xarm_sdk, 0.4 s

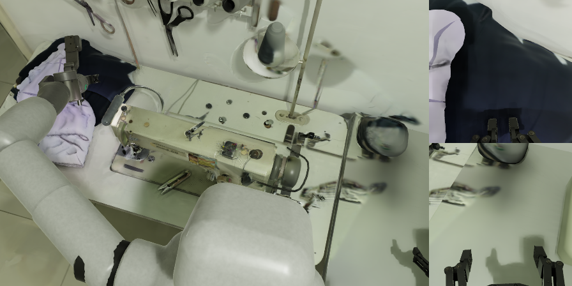R 262 -442 179, 78 28 -56, 35 -94 2, 72. L 537 619 84, 59 27 -76, 42 -91 0, 14. Camera -35 22 1131, 40 12 -91, 28 -96 0
right.set_servo_cartesian([262.0, -441.9, 178.9, 177.5, -55.8, 22.7])
right.set_gripper_position(848)
left.set_servo_cartesian([536.5, 618.9, 84.3, 179.8, -40.2, 24.7])
left.set_gripper_position(169)

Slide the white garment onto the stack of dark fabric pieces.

right.set_gripper_position(850)
left.set_servo_cartesian([534.8, 618.9, 76.7, 180.0, -39.9, 24.5])
left.set_gripper_position(167)
